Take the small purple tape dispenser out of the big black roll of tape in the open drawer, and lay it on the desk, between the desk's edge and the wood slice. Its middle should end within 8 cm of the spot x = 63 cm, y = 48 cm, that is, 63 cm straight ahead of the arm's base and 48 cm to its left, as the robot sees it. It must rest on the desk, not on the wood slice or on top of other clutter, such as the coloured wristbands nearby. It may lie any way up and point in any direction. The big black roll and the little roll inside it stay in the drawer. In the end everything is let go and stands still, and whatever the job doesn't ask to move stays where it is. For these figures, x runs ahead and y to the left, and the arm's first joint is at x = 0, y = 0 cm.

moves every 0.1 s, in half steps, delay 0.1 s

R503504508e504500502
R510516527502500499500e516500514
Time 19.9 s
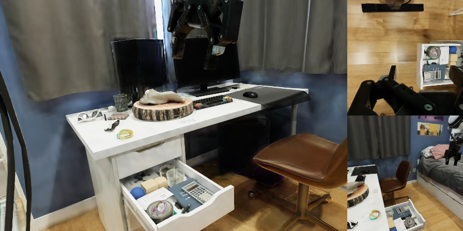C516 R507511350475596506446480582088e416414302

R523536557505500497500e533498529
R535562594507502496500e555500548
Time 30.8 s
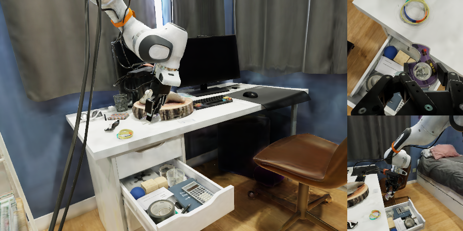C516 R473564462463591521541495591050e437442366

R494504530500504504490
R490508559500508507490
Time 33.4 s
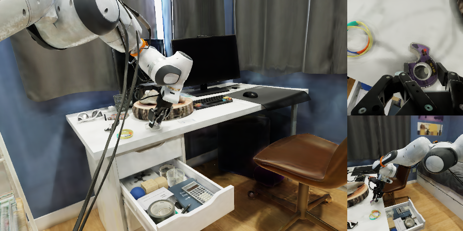C516 R471582496454585526559508580050e446480383

R490502514
R492502513
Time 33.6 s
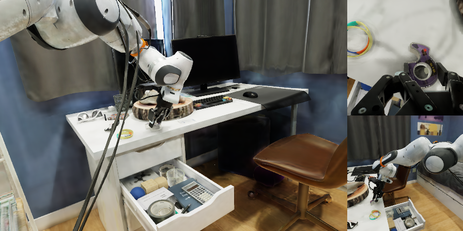C516 R470583496454585526559508580050e446480383

R493502512
R495502508
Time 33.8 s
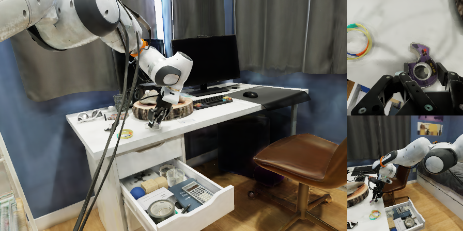C516 R470583497453584527560508580050e446481383

R498502504
R499502503
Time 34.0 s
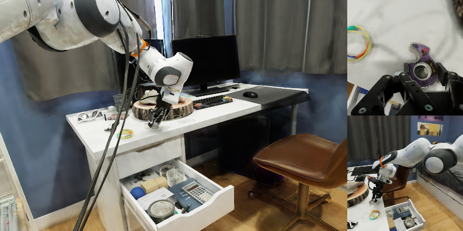C516 R469583498453584527560508580050e446481383

hold
R500498500501500497523
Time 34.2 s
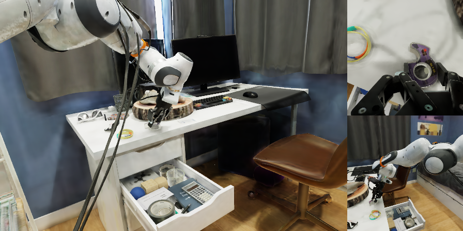C516 R469583498452584527560508580050e446481383

R500496500501500497523
R502492499501500497523
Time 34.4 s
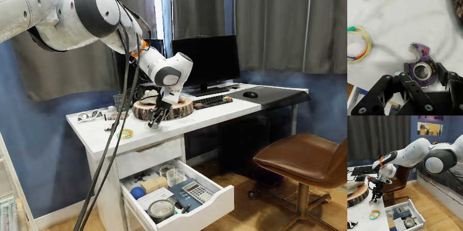C516 R469583498452584527560508580054e446481383

R502488499501500497515
R505470497501500497506
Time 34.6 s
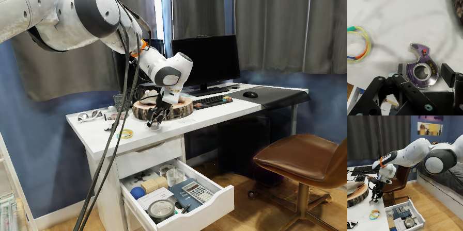C516 R469583498452584527560508580070e446481383

R508452495
R515424490
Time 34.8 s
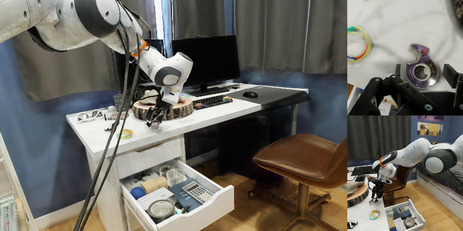C516 R469582498453583528560507580073e446481383

R521398484
R520398475
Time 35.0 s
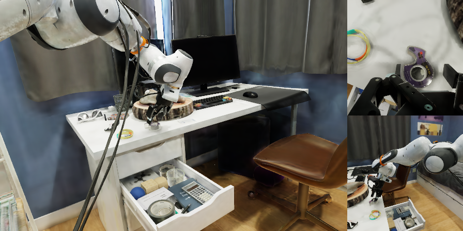C516 R470578499453583529560506580073e446479383

R517408467
R509440463491500501500
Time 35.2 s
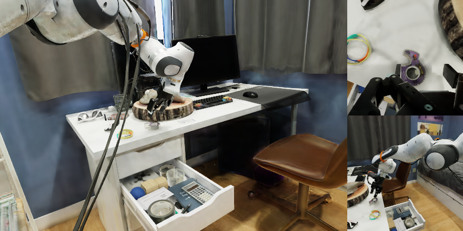C516 R472571500453583531560504580073e446476382

R504468462491500501500
R500488464490502499500
